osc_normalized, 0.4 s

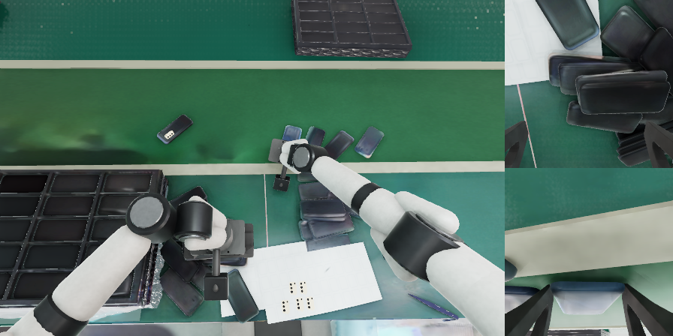R 611 -12 11, 51 -15 -85, 26 97 -1, 53. L 302 180 139, -3 0 -100, 1 100 0, 89. Camera 187 128 754, 45 -3 -89, -4 -100 2

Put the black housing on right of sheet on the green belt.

[-0.018, -0.001, 0.030, 0.005, 0.000, -0.002, -0.55, -0.030, 0.024, -0.020, -0.004, -0.003, 0.067, -0.42]
